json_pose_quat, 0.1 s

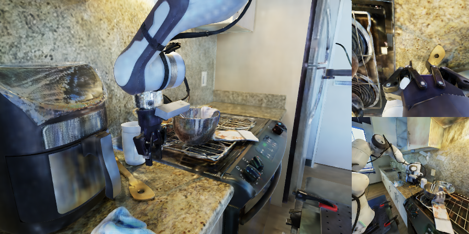R 608 59 37, -9 0 -100, -4 100 0, 46. Camera 220 542 335, 52 -82 -25, -84 -54 0
{"arm": {"position": [0.608, 0.059, 0.037], "rotation": [0.043, 0.022, -0.999, 0.001], "gripper": 0.046}}

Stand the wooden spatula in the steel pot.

{"arm": {"rotation": [0.043, 0.022, -0.999, 0.000]}}
